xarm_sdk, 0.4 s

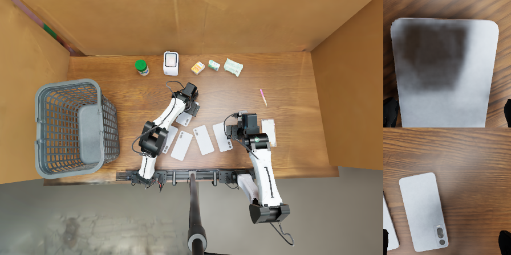R 259 -228 173, 32 3 -95, 9 -100 0, 94. L 402 22 28, 6 -13 -99, -46 -88 8, 90. Camera 141 1 1019, 15 0 -99, 0 -100 0
right.set_servo_cartesian([259.1, -228.0, 172.7, 179.9, -18.9, 5.1])
right.set_gripper_position(839)
left.set_servo_cartesian([401.9, 22.5, 28.1, 175.1, -6.6, -27.0])
left.set_gripper_position(806)

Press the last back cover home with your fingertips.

right.set_servo_cartesian([259.2, -228.0, 172.7, 179.9, -18.9, 5.1])
right.set_gripper_position(850)
left.set_servo_cartesian([401.0, 25.1, 27.9, 176.0, -6.4, -26.8])
left.set_gripper_position(799)
